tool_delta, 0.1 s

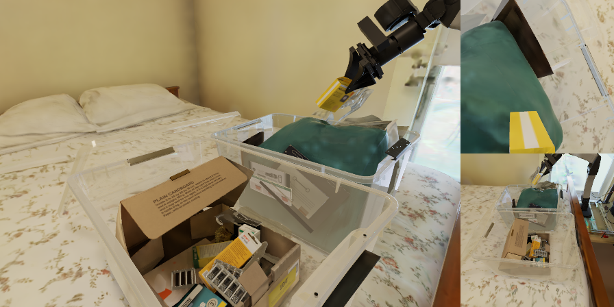R 337 123 733, -73 64 25, -21 -56 80, 25. Camera 445, -1 41 91, 100 1 0

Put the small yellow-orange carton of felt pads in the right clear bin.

R457499524504499497496
